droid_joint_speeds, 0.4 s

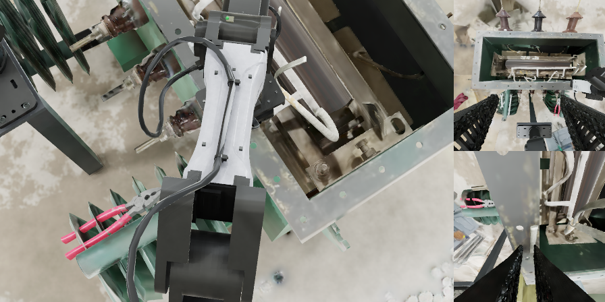R joints 51 129 102 -70 5 -34, 266 11 872, -1 -16 -99, 99 -10 0, 19. L joints 12 78 99 -84 7 10, 278 331 1156, 46 -2 -89, 0 -100 2, 94. Camera 120 -176 1862, 10 16 -98, 84 -53 0

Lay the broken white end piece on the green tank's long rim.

[0.04, -0.17, 0.00, -0.10, 0.06, -0.21, 0.74, 0.00, 0.00, 0.00, 0.00, 0.00, 0.00, 0.00]
